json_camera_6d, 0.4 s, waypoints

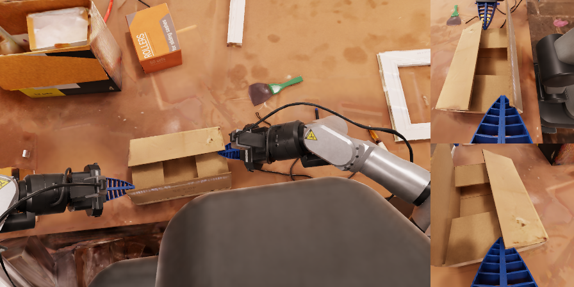R 22 25 851, -79 15 59, 0 -97 25, 0. L -220 112 781, 78 2 63, 16 96 -23, 0. Camera 906, 0 -24 -97
{"right": {"position": [0.022, 0.025, 0.851], "rotation": [-0.614, -0.201, -0.764, 0.003, -0.968, 0.252], "gripper": 0.000}, "left": {"position": [-0.220, 0.112, 0.781], "rotation": [0.609, -0.281, -0.741, 0.162, 0.959, -0.231], "gripper": 0.000}}

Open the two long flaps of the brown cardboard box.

{"right": {"position": [0.016, -0.009, 0.822], "rotation": [-0.613, -0.190, -0.767, 0.001, -0.971, 0.240], "gripper": 0.000}, "left": {"position": [-0.211, 0.163, 0.763], "rotation": [0.608, -0.285, -0.741, 0.162, 0.958, -0.235], "gripper": 0.000}}
